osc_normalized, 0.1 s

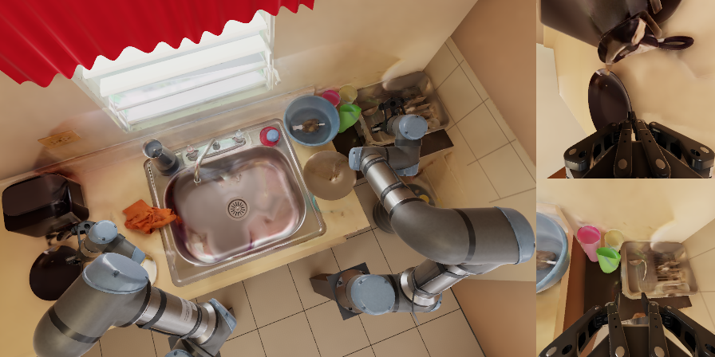R 553 -656 299, 43 -22 -88, -12 -98 19, 45. L 445 631 210, -6 68 -73, 6 -73 -68, 5. Camera 173 -26 1395, 28 -10 -95, -34 -94 0

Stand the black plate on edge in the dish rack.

[0.000, 0.000, 0.000, 0.000, 0.000, 0.000, -0.02, -0.001, -0.003, 0.074, -0.088, -0.006, -0.001, 1.00]
